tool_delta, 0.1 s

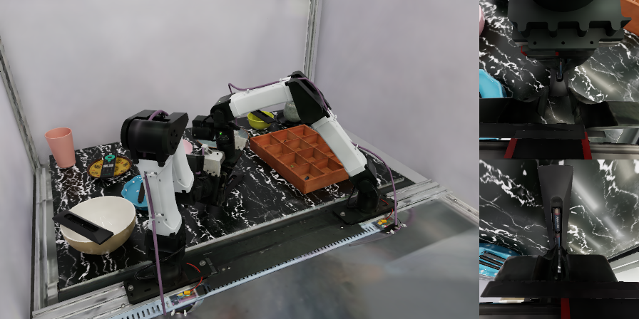R -50 664 982, 6 99 11, 92 -1 -40, 2. L -75 682 939, 37 46 81, 91 -1 -41, 43. Camera 705, 0 51 86, 100 0 0

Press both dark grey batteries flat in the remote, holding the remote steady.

R495497501501499501499 L500500500500500500487
